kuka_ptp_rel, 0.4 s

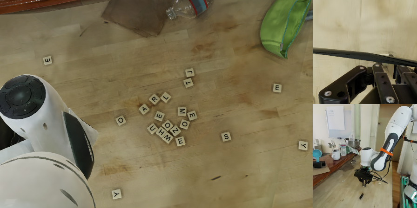R joints 15 7 3 -151 1 158 100, 409 134 13, 0 1 -100, 99 12 0, 17. Camera 219 -35 893, 28 -4 -96, -13 -99 0

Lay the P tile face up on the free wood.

PTP_REL {A1 0.51, A2 0.12, A3 -0.40, A4 0.31, A5 -0.44, A6 -0.37, A7 0.68}
GRIP(0.4)
